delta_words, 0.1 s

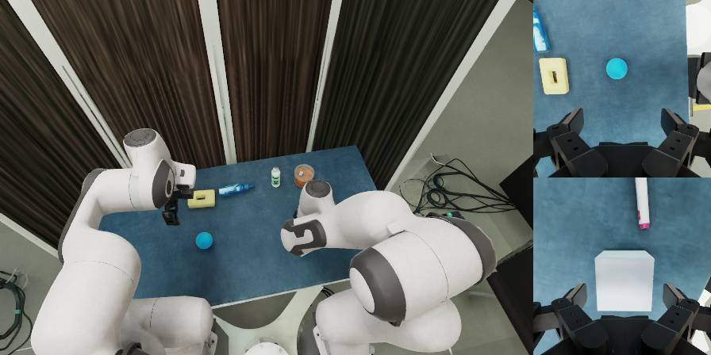R 135 1052 450, 0 100 0, 48 0 -88, 85. L -276 842 448, 1 100 -2, 5 -2 -100, 85. Camera 1143, -1 83 56, 100 1 0

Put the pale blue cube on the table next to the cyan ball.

R left 1 down 12 away 3 tipaway 0
